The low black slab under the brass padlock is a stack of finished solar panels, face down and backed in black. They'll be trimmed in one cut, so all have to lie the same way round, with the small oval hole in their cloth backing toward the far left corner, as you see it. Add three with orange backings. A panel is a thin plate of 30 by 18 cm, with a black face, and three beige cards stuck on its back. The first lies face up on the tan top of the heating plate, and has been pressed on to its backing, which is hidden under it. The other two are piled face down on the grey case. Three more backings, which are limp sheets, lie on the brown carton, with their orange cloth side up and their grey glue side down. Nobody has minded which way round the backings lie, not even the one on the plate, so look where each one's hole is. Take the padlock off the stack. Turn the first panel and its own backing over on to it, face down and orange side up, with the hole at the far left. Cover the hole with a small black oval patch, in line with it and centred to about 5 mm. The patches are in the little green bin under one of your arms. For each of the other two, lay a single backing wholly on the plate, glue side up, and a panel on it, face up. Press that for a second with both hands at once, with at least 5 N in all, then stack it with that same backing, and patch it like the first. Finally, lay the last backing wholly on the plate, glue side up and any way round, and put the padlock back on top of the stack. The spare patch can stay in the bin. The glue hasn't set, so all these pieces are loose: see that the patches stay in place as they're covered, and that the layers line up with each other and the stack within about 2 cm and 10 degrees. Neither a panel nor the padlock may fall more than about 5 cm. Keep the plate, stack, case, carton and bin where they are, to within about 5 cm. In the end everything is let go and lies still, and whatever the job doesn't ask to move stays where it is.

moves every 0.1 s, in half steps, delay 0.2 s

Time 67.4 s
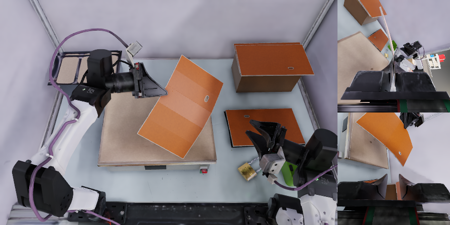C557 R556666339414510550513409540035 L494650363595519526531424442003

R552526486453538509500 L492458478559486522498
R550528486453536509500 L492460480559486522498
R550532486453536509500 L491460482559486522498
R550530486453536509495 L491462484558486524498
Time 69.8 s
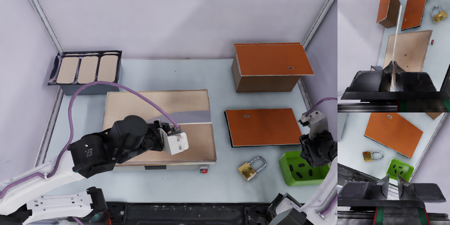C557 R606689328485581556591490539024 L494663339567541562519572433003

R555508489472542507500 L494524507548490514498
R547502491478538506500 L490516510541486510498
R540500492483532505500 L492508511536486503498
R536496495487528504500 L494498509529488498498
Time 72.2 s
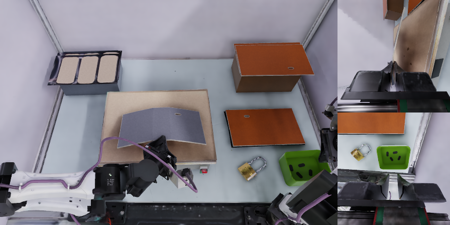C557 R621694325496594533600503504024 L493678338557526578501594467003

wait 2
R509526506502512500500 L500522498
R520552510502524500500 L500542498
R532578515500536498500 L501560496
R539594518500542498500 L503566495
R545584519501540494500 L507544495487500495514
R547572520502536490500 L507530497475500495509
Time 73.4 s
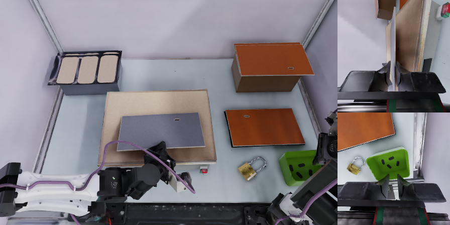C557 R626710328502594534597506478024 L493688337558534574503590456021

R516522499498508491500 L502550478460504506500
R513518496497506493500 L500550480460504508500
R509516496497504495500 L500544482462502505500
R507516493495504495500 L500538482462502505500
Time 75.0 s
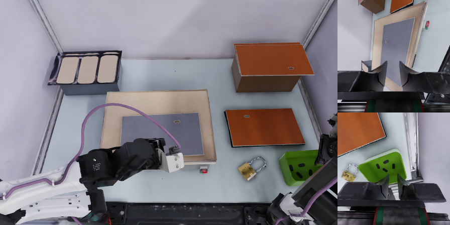C557 R629714328508594533596501472024 L484682336559553561523561424040

L460480514456498467512
L465478509456500465507
L470476506457502463511
L473474505457504461507
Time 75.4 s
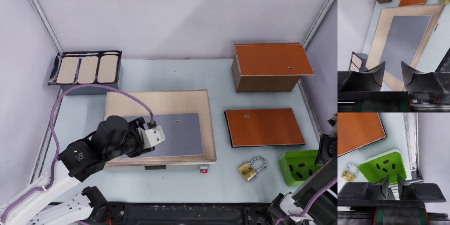C557 R629714328508594533596501472024 L475679343559554560539546420051

L476476505457504461512
L476476505455504460507
L479476504457504459511
L478470506458504457507
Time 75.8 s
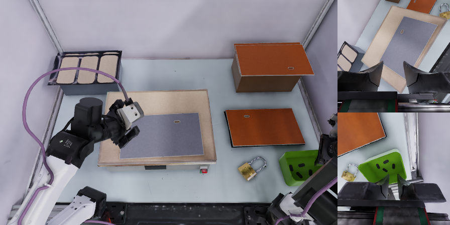C557 R629714328508594533596501472024 L465675351562553558556522420066

L476470505458502455511
L476468507459502453507
L476468507460500453510
L476466509460500453506
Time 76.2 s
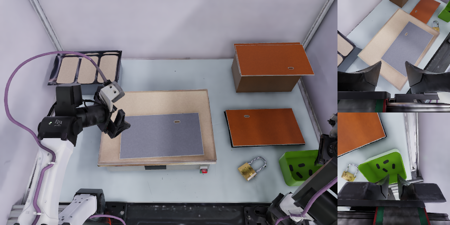C557 R629714328508594533596501472024 L456671357566551555565498424078

L476464509461498451506
L475462511461496451500
L490472498471500460500
L495470497473500460500
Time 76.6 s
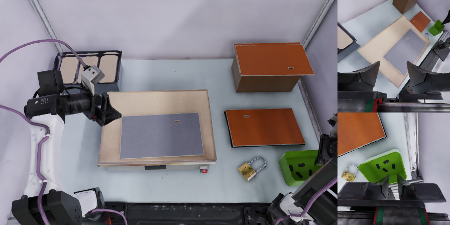C557 R629714328508594533596501472024 L448667363570548553569475432085

L495468495475500462500
L489464502475498462500
L494472499478500467500
L502478492480500467500
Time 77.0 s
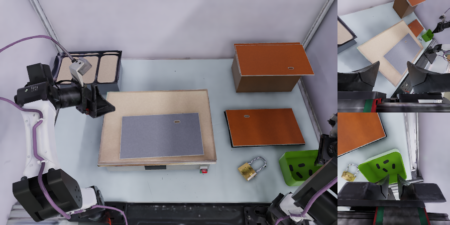C557 R629714328508594533596501472024 L444664366573545552568462438085

L504476491482500470500
L501472494484500470500
L500472498484498470500
L500476498484498470500
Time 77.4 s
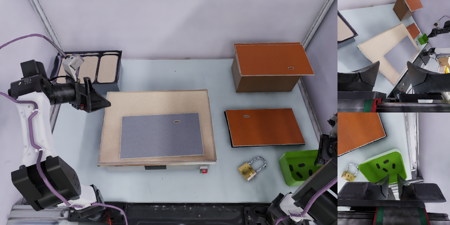C557 R629714328508594533596501472024 L442664367574544551567454441085

L501476496484498470500
L500474498483498472500
L505476495487500473500
L508478491489502475500
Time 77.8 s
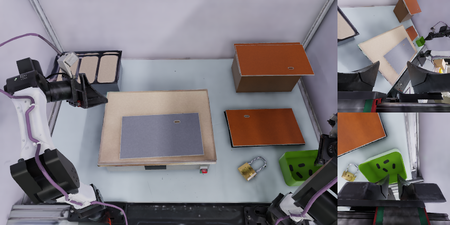C557 R629714328508594533596502472024 L440662369575543551566448446085

L513480488492502478500
L513480488492502480500
L512482490494502480500
L510482490494502480500
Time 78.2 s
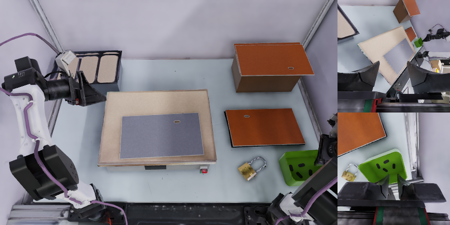C557 R629714328508594533596502472024 L439662369575542550565445448085

L510482492495502483500
L507486493497502485500
L507490495498502489500
L505494497
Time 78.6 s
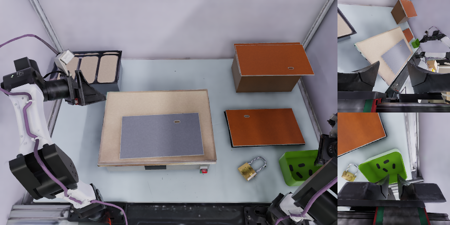C557 R629714328508594533596502472024 L440660368578539549562440449085

hold
hold
hold
hold
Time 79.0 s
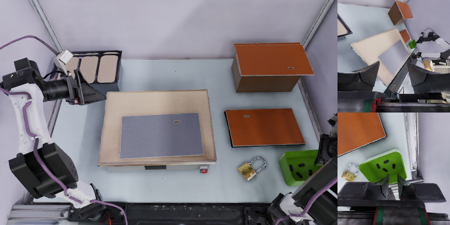C557 R629714328508594533596502472024 L441659367580536548559438449085

L498502502
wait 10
R498530500 L487508512504490509495
R496560499 L477514522507480514495
R495576497 L473518525509476516495
R495582497 L466520528513466519492
R503568505 L458516534516460524493
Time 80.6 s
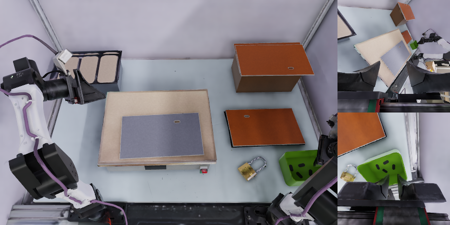C557 R628719328507595532596503472024 L439662370576538553563441451081

R510552510505500495500 L451518543517454526488
R508542510 L445516550519452528493
R507530507 L440518555521450527488
R503524505 L439518557521448527493
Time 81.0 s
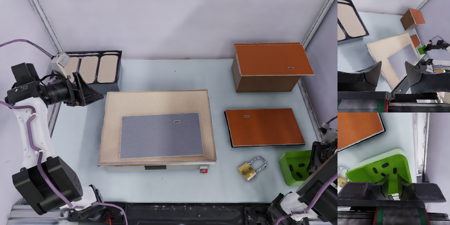C557 R627727327506595531596503472024 L435665373565541565575449457070

R500520502 L439516557523448527488
R496522499 L437508559525446529492
R495522497 L441504558527448530488
R495522497 L441504558527446530493
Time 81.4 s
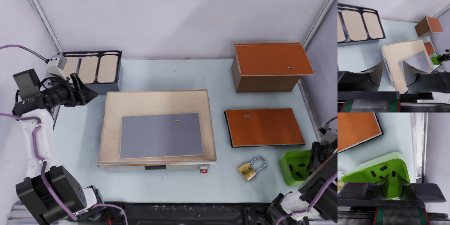C557 R629729329508594533596502472024 L426671380541543580589463474054

R495520497 L438502555529446528490
R495516497 L436498554529444528494
R495514497 L449486543526456522500
R493514496 L451480539526458522500
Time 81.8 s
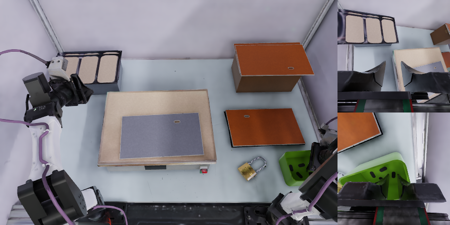C557 R629730329508594533596502472024 L420677386519542589597476491043

R493514496 L454476536527462520500
R493512496 L459484532525464517500
R496506499 L469486524520470512500
R496506499 L471486523520474510500
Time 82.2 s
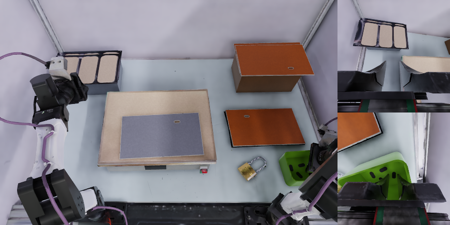C557 R628731328508594533596502472024 L414677391501537593599486504042

R496506499 L473488521518476510500
R496506499 L476494520516476509500
R496506499 L478498520515476507500
R496506499 L480498520515478507500
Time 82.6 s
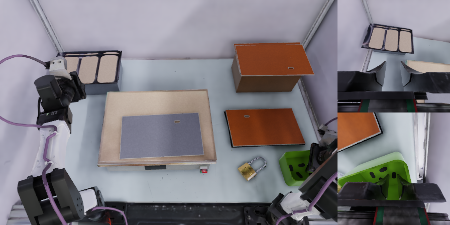C557 R628731328508594533596502472024 L411677393492532594599491512042

R496506499 L478498518515478507500
R496506499 L483494515513480505500
R496506499 L488492510511484504500
R496506499 L492488509512488502500
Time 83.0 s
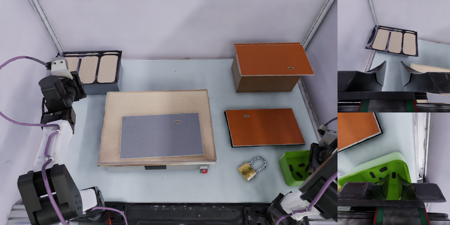C557 R628731328508594533596502472024 L409679395484530594598495518042

R496506499 L495490505510492500500
R496506499 L497492505510492500500
R496506499 L497494504508494500500
R496506499 L499494504508494500500
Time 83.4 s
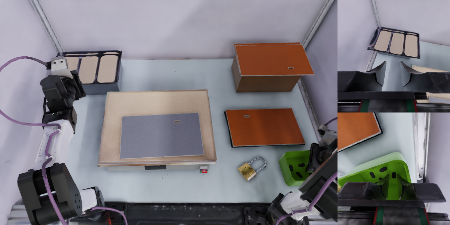C557 R628731328508594533596502472024 L408678395482528594598496520042

R496506499 L499492504506496499500
R496506499 L500492502
R496506499 L500496500
R496506499
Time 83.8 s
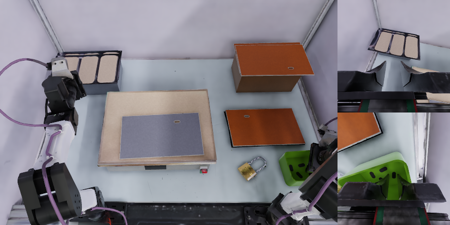C557 R628731328508594533596502472024 L408677396479525595597495522042

R496506499
R496506499
R496506499
R496506499
R496506499500500500476 L500508502505496485500
R496506499500500500476 L497518505512492472500
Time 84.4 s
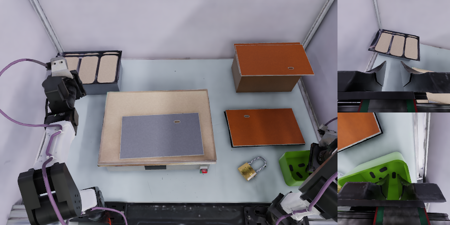C557 R628731328508594533596502472024 L408677396479524595597495523042

R495506497500500502485 L494524509520490459500
R493506496499500504489 L493524513524488454500
R493506496499500504489 L490518518528488451500
R493506496499500504489 L492510521531488449500
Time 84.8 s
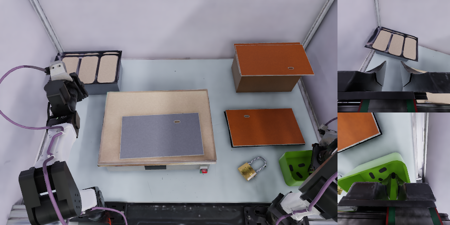C557 R629731329509594533596501472011 L408682396478523595594479527042

R493506496 L492506521533488447500
R493506496 L492506519533488447500
R493506496 L492504519533486447500
R493506496 L490504518535486448500
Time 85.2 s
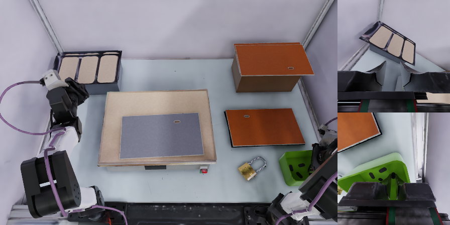C557 R629731329509594533596501472011 L408687398476518595584455530042

R493506496 L488504518535486448500
R493506496 L485504515535484448500
R493506496 L481502514535482450500
R493506496 L481498514535482450500
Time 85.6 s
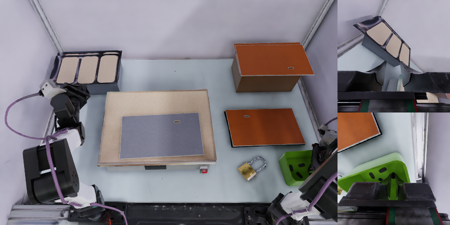C557 R629731329509594533596501472011 L408692400475514596567432528042

R493506496 L481498514535480450500
R493506496 L481502513535482450500
R493506496 L481504513535482450500
R493506496 L484504511535482450500
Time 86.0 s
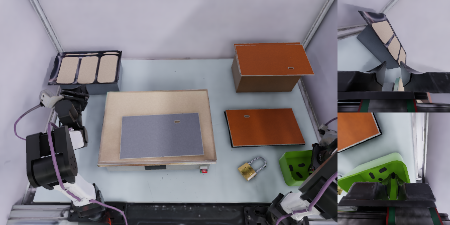C557 R629731329509594533596501472011 L407696402469509595546414524042

R493506496 L487502512535482450500
R493506496 L489502512535484450500
R493506496 L491500514532484453500
R493506496 L489502516529486455500
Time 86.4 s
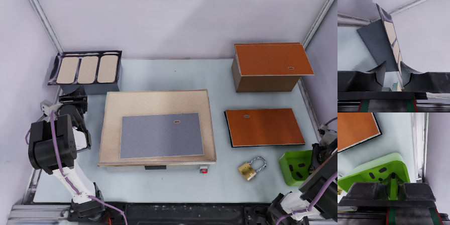C557 R629731329509594533596501472011 L405700404463506593522404515042

R493506496 L489494522525488466500
R493506496 L490488529521490476500
R493506496 L491480537517492487500
R493506496 L492476537514496493500
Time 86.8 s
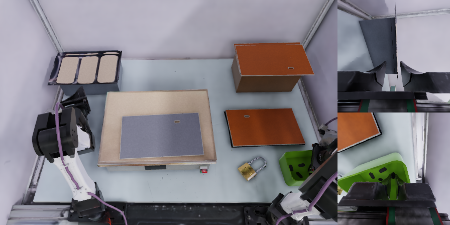C557 R629731329509594533596501472011 L405703405458506591503400508042

R493506496 L493482533509498498500
R493506496 L495490525
R493506496 L495496524
R493506496 L497500526
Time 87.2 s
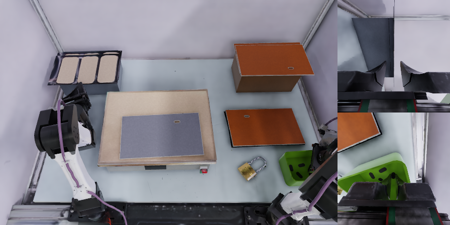C557 R629731329509594533596501472011 L404701409457502590500400502042

R493506496 L498500528
R493506496 L498500530
R493506496 L497504524
R493506496 L498508518
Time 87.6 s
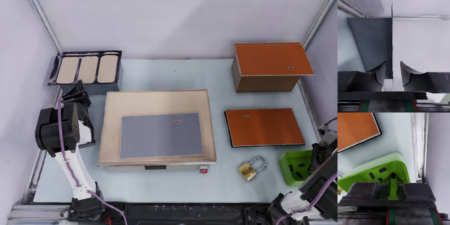C557 R629731329509594533596501472011 L404699412457500590500400500042

R493506496 L498512512
R493506496 L498512512
R493506496 L498512512
R493506496 L498512512
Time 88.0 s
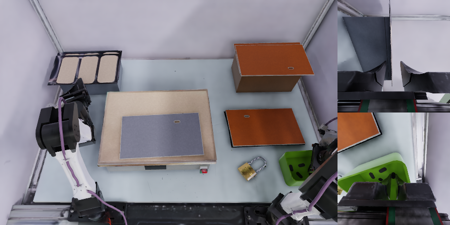C557 R629731329509594533596501472011 L404699413457500590500400500042

R493506496 L498512510
R493506496 L499510506
R493506496 L502506502
R493506496
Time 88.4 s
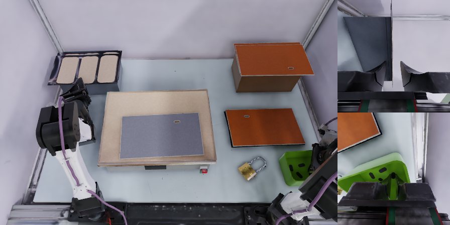C557 R629731329509594533596501472011 L404700414457501590500400502042

R493506496
R493506496
R493506496
R493506496
R493506496
R493486496 L500498500502500500460
R493468496 L500496500502500500460
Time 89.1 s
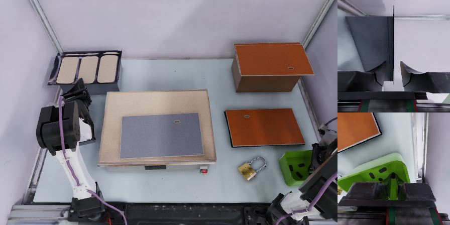C557 R629731329509594533596501472011 L404701414457502590500400502042

R495448497 L500496500502500500472
R496430499
R503402507501496496490
R502388511503494495490
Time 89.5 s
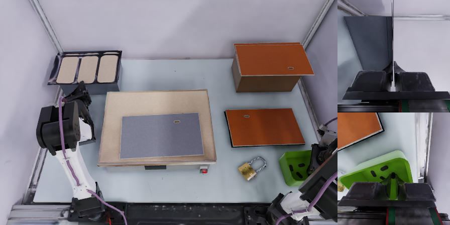C557 R627728328506595532596504472011 L404700414456501590500400501002

R497400505500494498490
R484420509498484500490
R473436515496476501490
R460454529496462499490 L500480500
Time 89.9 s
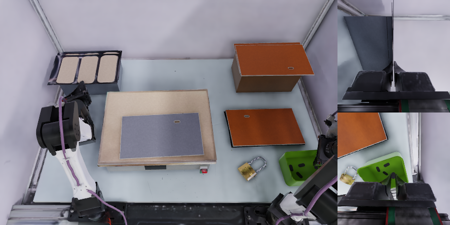C557 R628717331507594534596502474012 L404700414456501590500400501002

R458464538498454498490 L500460500
R458476545500448498490 L500436498499500506499
R460484547500446498490 L500414498500498512499
R463486552501444496490 L500396498503500525499
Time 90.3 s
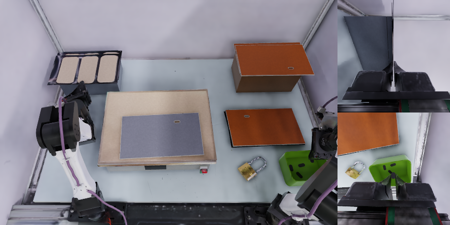C557 R621712336499594534600503493012 L404700414456503590499400503002

R465484554501444494490 L500384500505500536499
R464482556503444495490 L500392500506500540499
R466482558503444495490 L500400498507500538499
R464484556503444496490 L500414498506500532499
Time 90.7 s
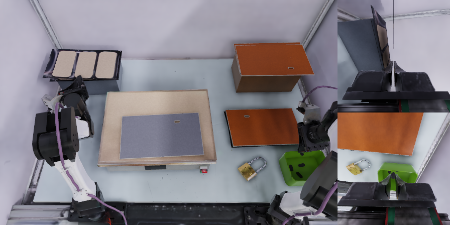C557 R615713343491594532598504517012 L404690414456500590510401505002

R464486556503444496490 L501426496507500526499
R462486556503444496490 L501432496508502520499
R462486556505442497490 L503436496509502514499
R462484558505442497490 L503440496512502511499
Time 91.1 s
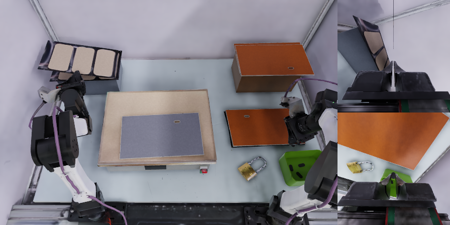C557 R607714353482594528589504545012 L403684414456496590525404508002

R462484556505442497490 L503440495513502507499
R462486556505442497490 L503440495515504505499
R460486555502442498490 L503440495516504503499
R459486553502442498490 L505440495516504503499
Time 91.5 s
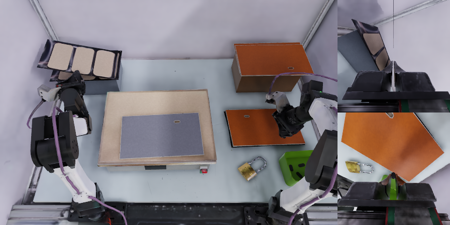C557 R601715361475594523574503568012 L403684415456496590528404509002

R459486553502442498490 L503444495514504503499
R459488551502440498490 L502460498510502502499
R458488549502440498490 L500482500
R458488549502440498490
